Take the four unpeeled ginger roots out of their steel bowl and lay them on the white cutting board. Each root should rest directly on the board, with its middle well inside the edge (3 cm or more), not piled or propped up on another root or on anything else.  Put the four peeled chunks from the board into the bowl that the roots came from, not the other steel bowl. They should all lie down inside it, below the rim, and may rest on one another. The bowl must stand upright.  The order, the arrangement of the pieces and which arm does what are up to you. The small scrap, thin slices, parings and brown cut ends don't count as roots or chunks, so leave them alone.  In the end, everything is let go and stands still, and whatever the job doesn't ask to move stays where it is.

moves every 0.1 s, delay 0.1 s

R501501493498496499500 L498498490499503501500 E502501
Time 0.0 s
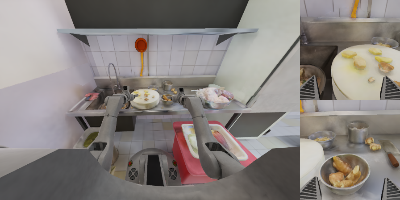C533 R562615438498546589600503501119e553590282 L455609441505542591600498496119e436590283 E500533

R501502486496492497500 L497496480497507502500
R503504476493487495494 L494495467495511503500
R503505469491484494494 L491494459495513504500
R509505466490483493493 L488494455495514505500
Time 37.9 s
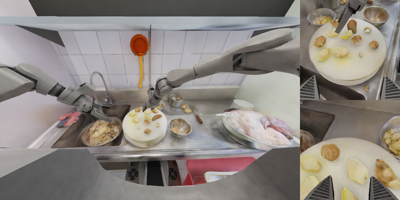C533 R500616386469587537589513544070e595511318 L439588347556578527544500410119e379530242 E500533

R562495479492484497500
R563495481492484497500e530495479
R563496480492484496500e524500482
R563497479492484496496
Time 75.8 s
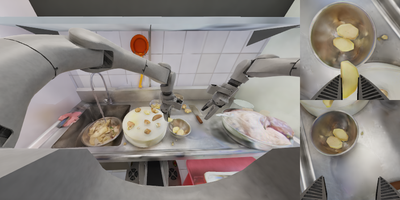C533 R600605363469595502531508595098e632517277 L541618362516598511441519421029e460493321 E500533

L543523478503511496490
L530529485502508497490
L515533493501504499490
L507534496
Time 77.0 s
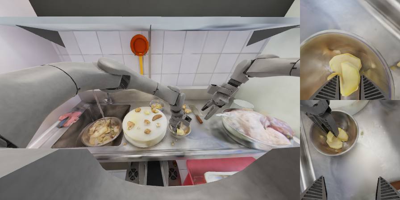C533 R600605363469595502531508595098e632517277 L555641356521597512433523429040e470509322 E500533

hold
hold
hold
hold
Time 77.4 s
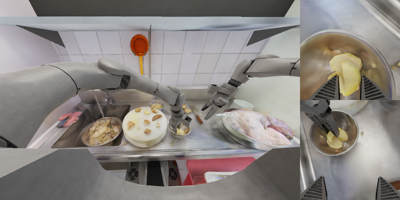C533 R600605363469595502531508595098e632517277 L555641356521597512433523430040e470508322 E500533

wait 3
L499491499
L498481499
L496467500
L493458500
L477463512498493502506
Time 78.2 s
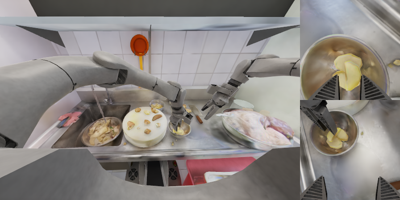C533 R600605363469595502531508595098e632517277 L554629355522597512432524431040e466503322 E500533

L461472524497488503506
L451481533496485504508
L448487536495483504506
L446489538495482504509e478499502
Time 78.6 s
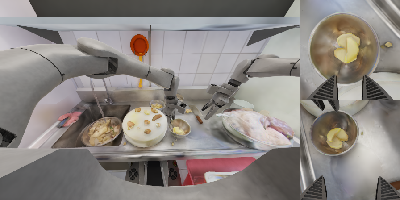C533 R600605363469595502531508595098e632517277 L537621366515598510445517418049e459496323 E500533

L446489537496483504507e480501502
L445491537496483504510
L445491537495483504507
L447489538495483504509
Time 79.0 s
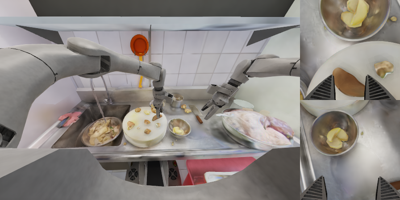C533 R600605363469595502531508595098e632517277 L515617380507600506464508407060e454496323 E500533

L449489536496484503507
L455490532497486503508
L460491529497487503506
L473495520497491502505
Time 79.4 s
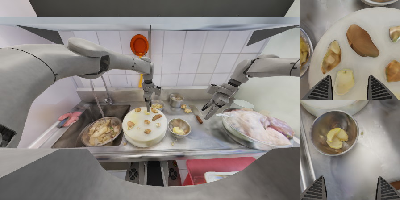C533 R600605363469595502531508595098e632517277 L495613394501600501484502401069e455497323 E500533

L483498512498494501500
L493500504499497501500e512500499
L498500501e508498498
L504496501
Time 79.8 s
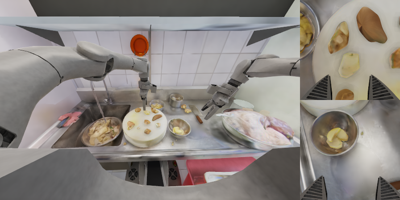C533 R600605363469595502531508595098e632517277 L490613397499600500489500401071e459499323 E500533

L503498500
hold
hold
hold
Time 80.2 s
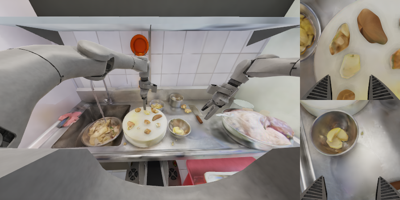C533 R600605363469595502531508595098e632517277 L491613397500600500489500401071e459499323 E500533

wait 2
L501505499500505499500
L502511499500511499500
L502518498500517500495
L502523498500521501495
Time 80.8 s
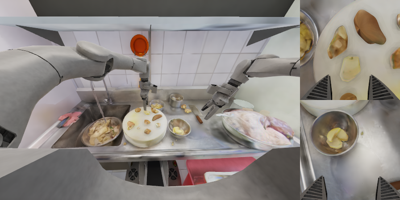C533 R600605363469595502531508595098e632517277 L492616396501600500476500403069e459500323 E500533

L501526498499514500500e509514501
L501528499499505500500e511515501
L503521500
L501518499
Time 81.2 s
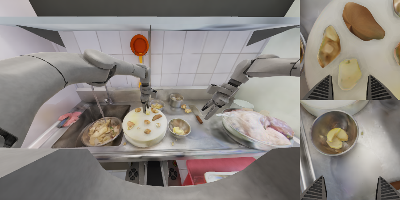C533 R600605363469595502531508595098e632517277 L492625396501600499465499406066e461505324 E500533

L500512500
L499510500
L499506501501501500460
L498503501501501500460
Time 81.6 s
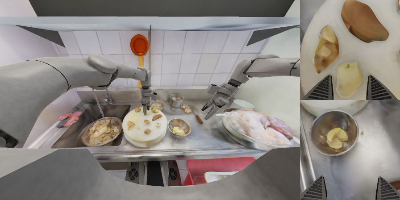C533 R600605363469595502531508595098e632517277 L493628396501600499464500407046e462508324 E500533

L497501500500501501460e504498499
L497501501500500501461e506499499
L499501501501500501461
L500501501501500500461
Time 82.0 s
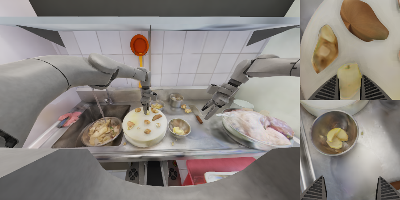C533 R600605363469595502531508595098e632517277 L493629396501600499464500407041e463507324 E500533

L499498501
L499495501
L499489501
L498484500
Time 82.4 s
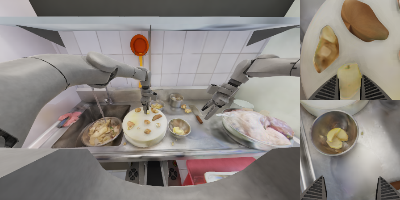C533 R600605363469595502531508595098e632517277 L493627396501600500463500407041e462505324 E500533

L499477500
L499471500e503480496
L499476500e505483496
L502479503
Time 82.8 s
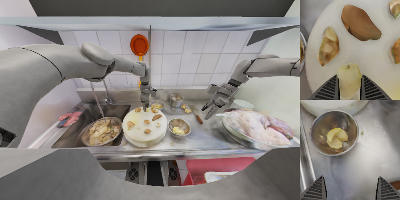C533 R600605363469595502531508595098e632517277 L492617396500600500465500406041e461500323 E500533

L502490500
L501497498
hold
hold
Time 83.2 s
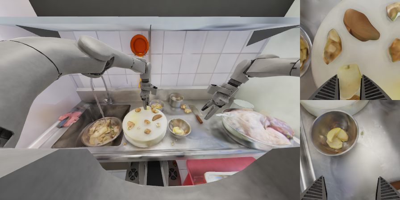C533 R600605363469595502531508595098e632517277 L492615396500600500464500407041e461497322 E500533

hold
hold
hold
hold
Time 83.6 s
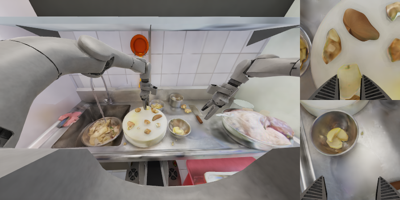C533 R600605363469595502531508595098e632517277 L492615396500600500464500407041e462497322 E500533

L509501496500501499490
L518502492499502498490
L532504483499503497490
L542505477499504497490
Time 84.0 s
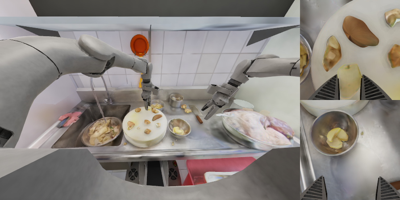C533 R600605363469595502531508595098e632517277 L500616393503600499461501408041e463496322 E500533

L549505473499505496490
L553504472500506495490
L553504471500506495490
L553504471499505495490
